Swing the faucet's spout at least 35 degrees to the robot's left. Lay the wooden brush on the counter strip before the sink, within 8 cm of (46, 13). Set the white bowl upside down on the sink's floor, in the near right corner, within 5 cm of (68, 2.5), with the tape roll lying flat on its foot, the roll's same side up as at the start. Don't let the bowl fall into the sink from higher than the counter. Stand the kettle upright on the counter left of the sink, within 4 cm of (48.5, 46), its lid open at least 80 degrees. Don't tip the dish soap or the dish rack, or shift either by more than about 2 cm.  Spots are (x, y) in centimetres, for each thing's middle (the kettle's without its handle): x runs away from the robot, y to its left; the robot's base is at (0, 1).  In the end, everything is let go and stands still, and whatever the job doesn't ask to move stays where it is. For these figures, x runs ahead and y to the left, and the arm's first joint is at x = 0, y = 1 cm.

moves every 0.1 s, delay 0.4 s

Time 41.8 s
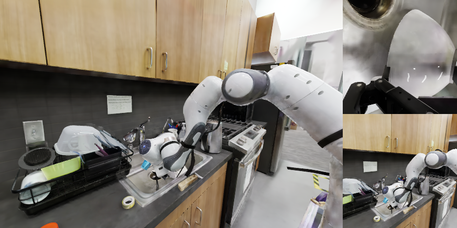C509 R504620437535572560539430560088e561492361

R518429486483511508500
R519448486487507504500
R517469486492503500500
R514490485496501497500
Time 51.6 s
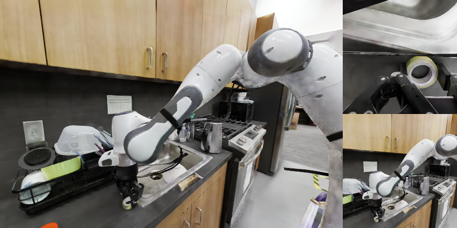C509 R464604355501600500585499447046e564476345

R499503499
R499503499
R499503499
R500503500
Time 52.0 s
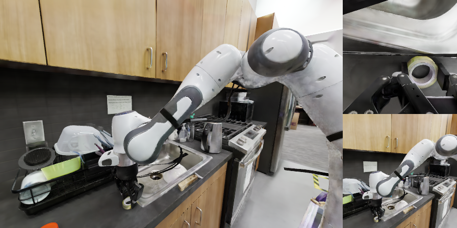C509 R464604355501600500585499447044e564476345

R501480502500501501490
R502457504500502501490
R502457504
R504462502
R506474499
R507485497498501498490
R507491497
R505495498
R502498499
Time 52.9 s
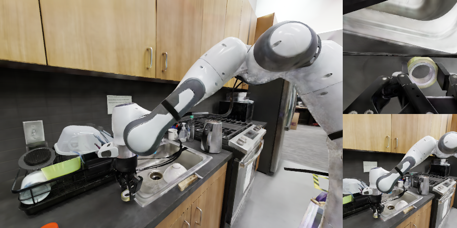C509 R463596357499600502584502446044e567473344

hold
hold
hold
R506497514500505501490
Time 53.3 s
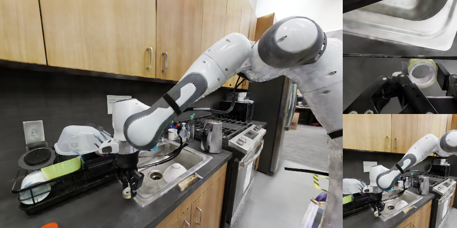C509 R465593356501600500584500445044e568472343

R512494527500510501490
R518491537500514501490
R521494543501517501490
R523499543501519501490
